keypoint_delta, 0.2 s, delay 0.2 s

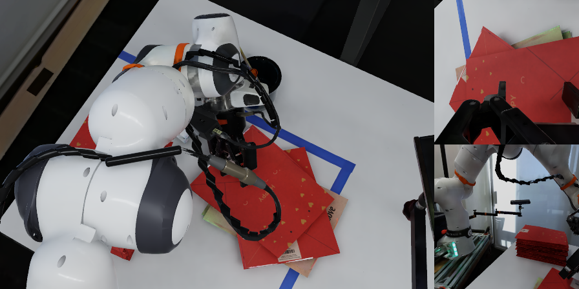R 38 1157 436, 13 75 -65, -57 59 57, 67. Camera 1251, 0 91 40, 100 0 0

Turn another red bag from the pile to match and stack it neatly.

R471521539480487488486486480
